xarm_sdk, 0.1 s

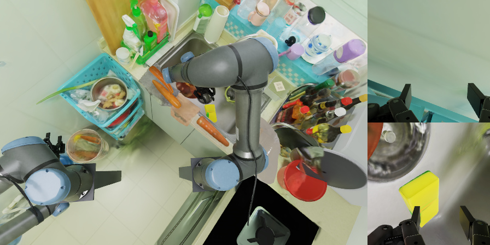R 440 -392 718, -55 -54 -64, 1 -77 64, 51. L 264 531 624, 99 6 -11, 8 35 93, 71. Camera 34 -57 1748, 25 -15 -96, -6 -99 14
right.set_servo_cartesian([440.5, -392.2, 718.4, 135.1, 25.0, -22.5])
right.set_gripper_position(490)
left.set_servo_cartesian([263.6, 531.0, 624.4, 96.4, 20.2, 95.8])
left.set_gripper_position(685)

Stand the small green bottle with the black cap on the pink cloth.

right.set_servo_cartesian([449.9, -382.5, 724.0, 138.3, 23.6, -20.8])
right.set_gripper_position(486)
left.set_servo_cartesian([263.5, 531.1, 624.5, 96.4, 20.3, 95.8])
left.set_gripper_position(683)
